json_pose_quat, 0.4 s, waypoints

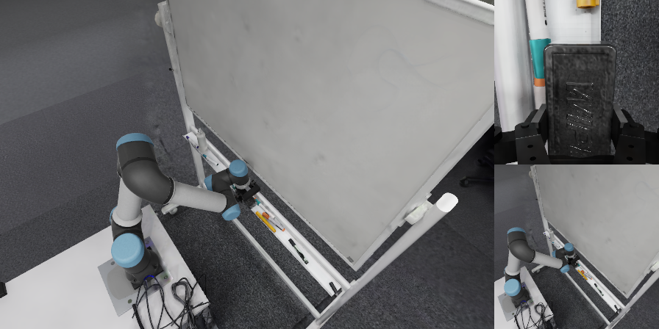R 576 3 31, 15 1 -99, -99 -2 -15, 46. Camera 121 -620 1300, 36 49 -79, 80 -59 0
{"arm": {"position": [0.576, 0.003, 0.031], "rotation": [0.055, -0.712, 0.698, -0.051], "gripper": 0.046}}

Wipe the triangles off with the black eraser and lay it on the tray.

{"arm": {"position": [0.576, 0.005, 0.023], "rotation": [0.051, -0.711, 0.699, -0.047], "gripper": 0.064}}
